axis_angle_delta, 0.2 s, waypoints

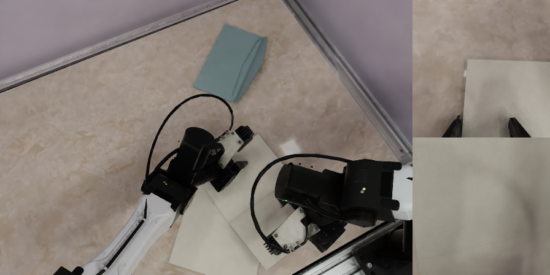R 143 -218 66, 0 14 -99, 98 18 3, 80. L 329 -180 15, 7 -80 -60, -99 -15 8, 44. Camera 147 1 766, 32 -17 -93, -45 -90 1

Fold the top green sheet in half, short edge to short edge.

right position: 4.2 0.7 4.2; rotation: 0.29 -0.95 -0.13 5.3; gripper: 7.9
left position: -1.0 0.5 -0.8; rotation: 0.67 0.72 -0.16 4.2; gripper: 4.5
